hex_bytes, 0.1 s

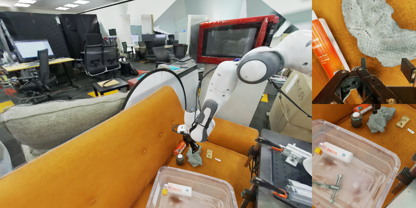R 226 753 634, 7 100 -1, 47 -5 -88, 57. Camera 846, -2 49 87, 100 3 0

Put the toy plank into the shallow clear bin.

90388783680D8026F056E
